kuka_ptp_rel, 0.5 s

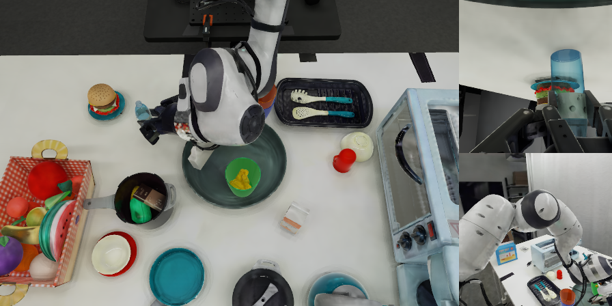R joints 14 50 -23 -101 -36 117 141, 514 -242 61, -41 -71 -57, 87 -50 1, 33. Camera 964 -36 756, -45 -1 -89, 0 100 -1

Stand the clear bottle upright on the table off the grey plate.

PTP_REL {A1 -0.02, A2 0.05, A3 0.03, A4 -0.02, A5 0.01, A6 0.01, A7 0.04}
GRIP(0.0)
